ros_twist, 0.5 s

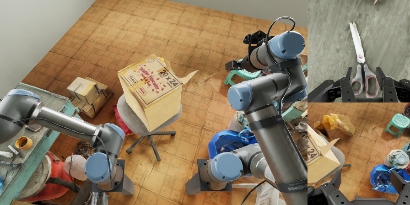R 368 -339 542, 47 1 -88, -1 -100 -1, 87. L 320 1045 38, 0 0 -100, 0 -100 0, 46. Camera -162 19 1173, 50 2 -86, 0 -100 -2

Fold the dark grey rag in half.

right_twist: {linear: {x: 0.000, y: 0.000, z: 0.000}, angular: {x: 0.00, y: 0.00, z: 0.00}}
right_gripper: {position: 0.087}
left_twist: {linear: {x: 0.001, y: 0.000, z: 0.042}, angular: {x: 0.01, y: -0.01, z: 0.00}}
left_gripper: {position: 0.030}
